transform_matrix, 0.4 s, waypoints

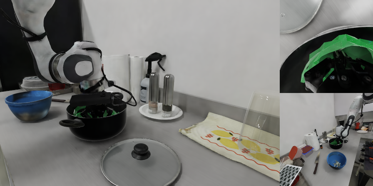R 572 -39 22, 8 -7 -99, -73 67 -10, 10. Camera 239 -596 368, 68 68 -29, 71 -70 2
matrix: -0.678 -0.731 0.077 0.572 -0.735 0.675 -0.068 -0.039 -0.003 -0.102 -0.995 0.022; gripper: 0.010

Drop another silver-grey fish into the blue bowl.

matrix: -0.678 -0.731 0.075 0.584 -0.735 0.675 -0.067 -0.017 -0.002 -0.101 -0.995 0.039; gripper: 0.000
